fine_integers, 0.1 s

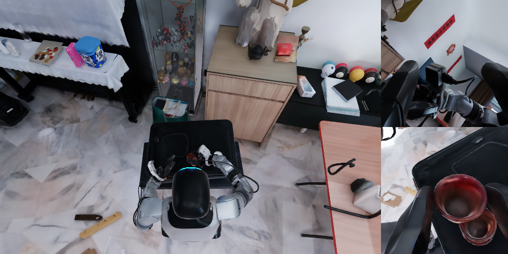R 306 -10 823, 33 85 -40, 89 -42 -17, 48. L 256 83 914, 53 -66 53, -73 -4 69, 60. Camera -134 -16 1846, 53 1 -85, -1 -100 -2
30643,-1012,82322,-18957,-10550,-10808,4843,25562,8253,91400,10886,233,11900,5955

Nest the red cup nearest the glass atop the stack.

31569,-1863,82256,-19045,-11678,-11181,3674,25533,8934,91865,10972,279,11953,6002
